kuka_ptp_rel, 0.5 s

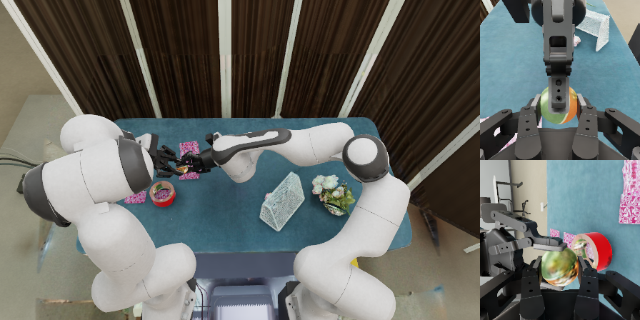R joints -29 60 73 -128 23 177 -54, 437 241 173, -6 86 -50, 4 -50 -87, 40. L joints 24 7 -1 -138 -53 111 99, 436 257 176, 6 -79 -61, -100 -7 0, 39. Camera -152 26 1131, 55 0 -83, 3 -100 3

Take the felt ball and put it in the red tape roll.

R: PTP_REL {A1 -0.04, A2 0.12, A3 0.05, A4 -0.21, A5 0.15, A6 0.29, A7 0.03}
R: GRIP(70.4)
L: PTP_REL {A1 -0.30, A2 0.03, A3 0.15, A4 -0.01, A5 -0.18, A6 0.08, A7 0.06}
L: GRIP(0.4)
